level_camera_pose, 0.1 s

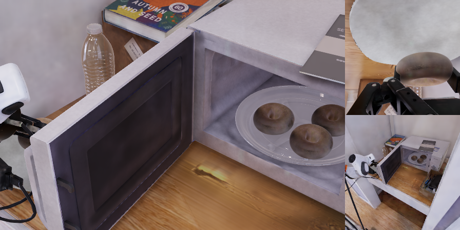R -238 577 777, 31 71 63, -90 0 43, 65. Camera 641, 0 57 82, 100 0 0
R440644444531571563410500543065

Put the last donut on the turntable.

R440643444531571563410500544025
